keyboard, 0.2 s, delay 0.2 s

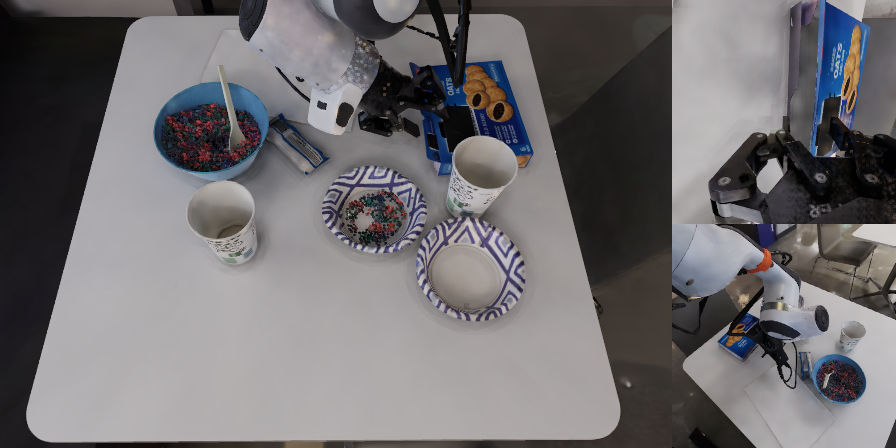R 146 624 502, 70 70 10, 70 -71 6, 52. Camera 669, 0 89 45, 100 0 0

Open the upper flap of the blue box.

> d2 z9
